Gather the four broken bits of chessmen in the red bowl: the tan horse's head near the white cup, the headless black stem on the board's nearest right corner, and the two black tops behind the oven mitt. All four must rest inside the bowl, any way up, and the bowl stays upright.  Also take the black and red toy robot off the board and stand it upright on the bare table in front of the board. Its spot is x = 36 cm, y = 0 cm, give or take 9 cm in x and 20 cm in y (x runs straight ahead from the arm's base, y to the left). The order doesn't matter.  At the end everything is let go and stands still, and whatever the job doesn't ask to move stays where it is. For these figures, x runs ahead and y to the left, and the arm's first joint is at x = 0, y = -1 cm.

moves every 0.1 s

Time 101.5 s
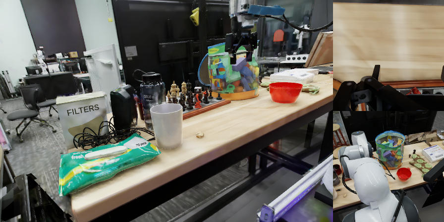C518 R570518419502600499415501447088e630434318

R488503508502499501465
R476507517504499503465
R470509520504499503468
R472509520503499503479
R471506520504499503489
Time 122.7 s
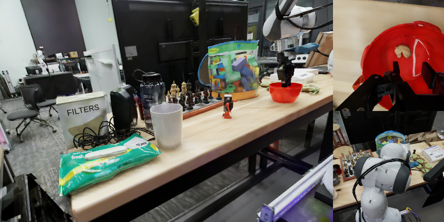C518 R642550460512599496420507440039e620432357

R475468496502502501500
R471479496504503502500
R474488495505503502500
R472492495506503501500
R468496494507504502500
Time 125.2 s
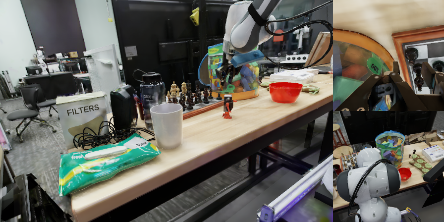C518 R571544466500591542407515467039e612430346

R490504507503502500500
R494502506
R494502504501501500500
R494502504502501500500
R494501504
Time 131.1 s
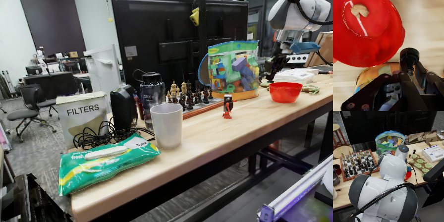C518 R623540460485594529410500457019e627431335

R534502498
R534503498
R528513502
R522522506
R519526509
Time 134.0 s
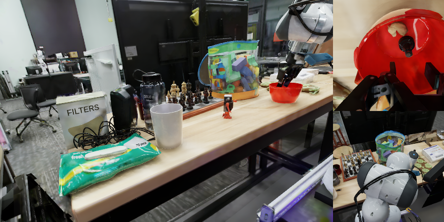C518 R641550463486594530410500456052e627431349

R515459512501500502507
R513479530501499501500
R509495535502499502500
R509504535502499503500
R510501535503499503500
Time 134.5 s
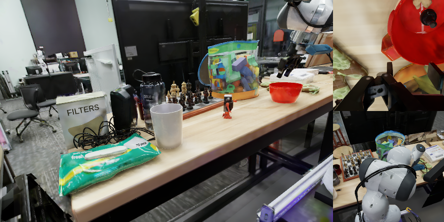C518 R647543478482593533410499455056e625432356

R509499534503498503500
R509501533503499503500
R509503534503499503500
R509501535503499503500
R509501535503499503500
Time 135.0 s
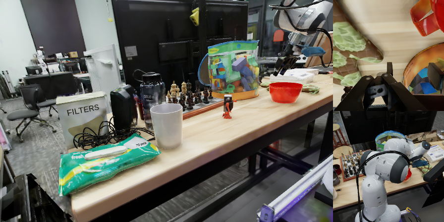C518 R652543495477590538411497454056e617437374

R509501535503498503500
R509502535503498503500
R510501534503499503500
R509501535503499502500
R509501535503499503500
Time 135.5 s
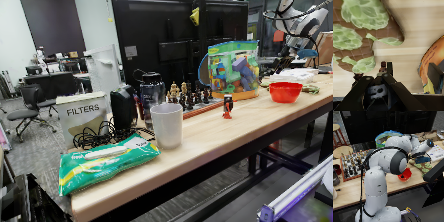C518 R656544512473587542412496452056e616446390

R509501535503499503500
R510502535503499503500
R509501535503499503500
R509501535503498503500
R510501535503498503500
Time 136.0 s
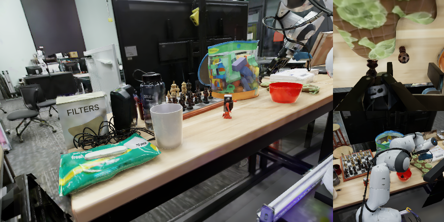C518 R661545529468583546414494450056e621458403

R509500535503499503500
R508501532503499502500
R505500521
R504499517501500502500
R503498516501500502500
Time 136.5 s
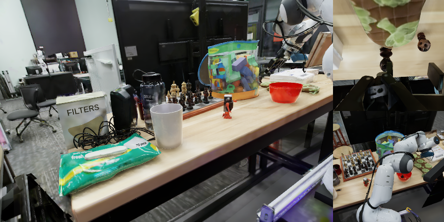C518 R665546542465580549414493449056e626469410

R505500517
R504502514501500501500
R502499511
R502499508501500501500
R502499508
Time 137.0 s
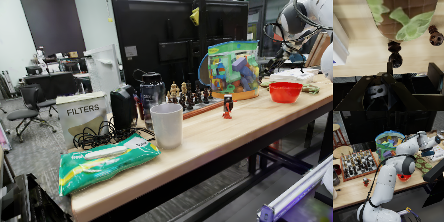C518 R666546547464579550415493448056e630475413

R502500508501499501500
R501500508
R502499507
R501499504
hold
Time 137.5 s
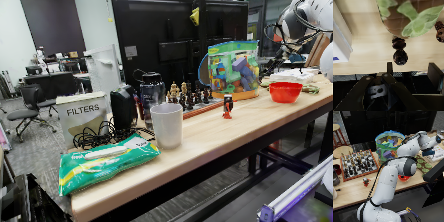C518 R667546550463578550415493448056e633480415

hold
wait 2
R496509509
R493516517
R493521520
R498511512
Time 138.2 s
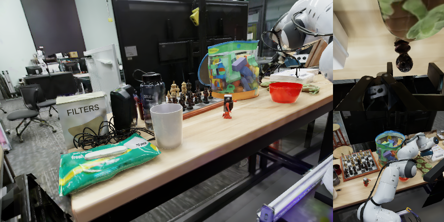C518 R665553556463578550415493448056e634488417

R498505508
R496505507
R495511508
R497510507
R499505505
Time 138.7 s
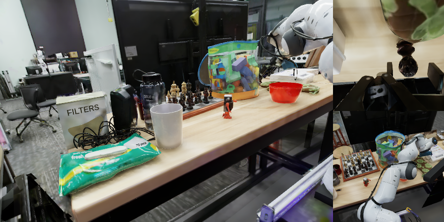C518 R663556559462578550415493448056e636494419

R498504505
R497505505
R497506505
R498505504
R500503503
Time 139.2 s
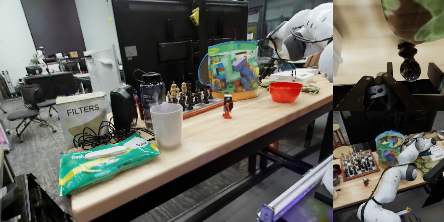C518 R662559561463578550415493448056e637499419

hold
hold
hold
hold
R499500500500500500460
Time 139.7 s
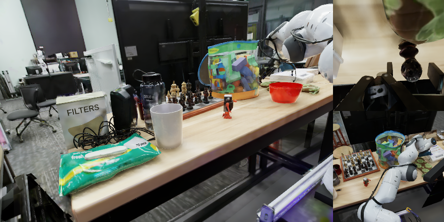C518 R662559561463578550415493448056e638500419

R500499499500500500460
R500499499500500500460
R500499499500500500460
R499500500500500500468
R500500500500500500471
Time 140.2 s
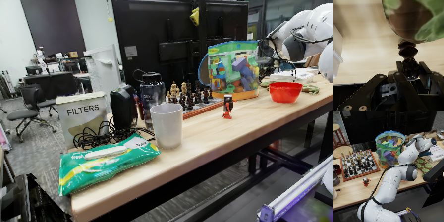C518 R662558561463578550415493448029e637499419

R500500500501500500471
R500500500500500500471
hold
hold
hold
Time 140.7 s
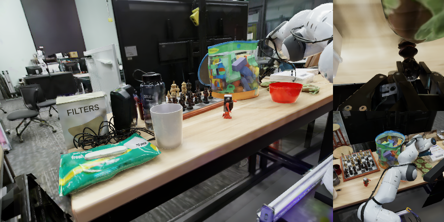C518 R662558561463578550415493448029e637499419

hold
hold
hold
hold
hold
R500484498
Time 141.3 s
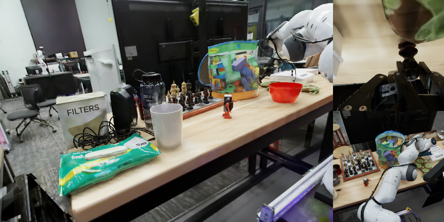C518 R662558561463578550415493448029e637497419

R501468496
R498455484
R496457474499500499490
R492474467497501497490
R491486465496502496490
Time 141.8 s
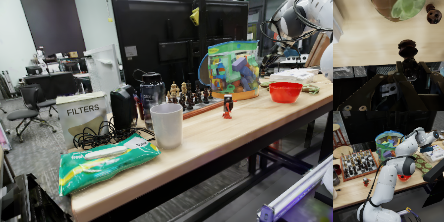C518 R661539551465580548415493449029e630476413

R492496466496501496490
R493496465496501496490
R493497463496501496490
R492500463496501496490
R491501463496501495490
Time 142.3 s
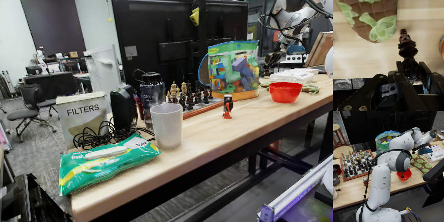C518 R658537535470585543413495450029e621459404

R492499463496501495490
R491499463496502496490
R491499463496501496490
R492500463496501496490
R492499463496501496490
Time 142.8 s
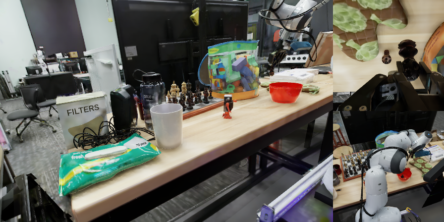C518 R654536516479591536412498453029e615446390

R492500463496501496490
R491499462496501496490
R491500463496501496490
R491499463496501496490
R491500463496501496490
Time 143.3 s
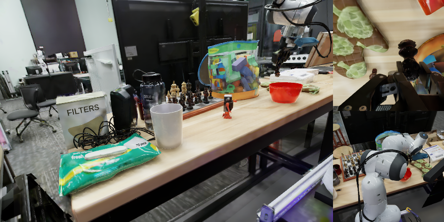C518 R650535498486594530411501455029e617437374

R491499463496501496490
R491499463496501496490
R491499463496501495490
R491500464496501496490
R490502463497501496490
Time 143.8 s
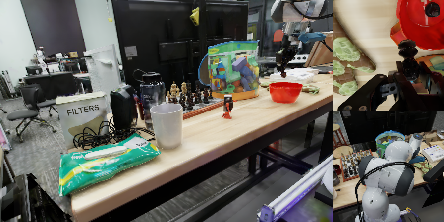C518 R647534480494597523410504457029e624432356

R491504463496500496490
R490504464496500496490
R491514470497501497490
R492524476498500498490
R492529480499500498490
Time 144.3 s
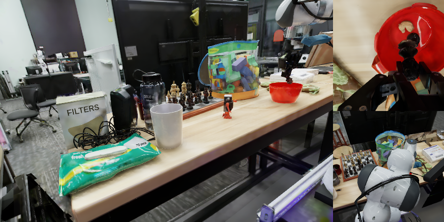C518 R644541465499599517409506458029e629431346

R495516490
R497513497
R497514500
R497519501
R496516501
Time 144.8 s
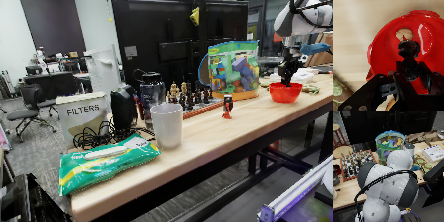C518 R643549463501599517409507459029e627431349

R496511501
R496509500
R496509500
R497510500
R497509500
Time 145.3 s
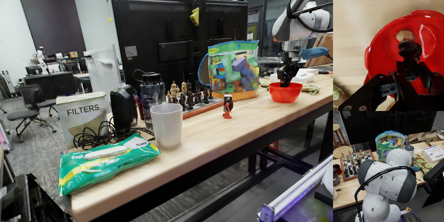C518 R643553464500599517409507459029e626431352

R497508500
R497505499
R497503499
R497502499
R496501499
R497501499
R497502499
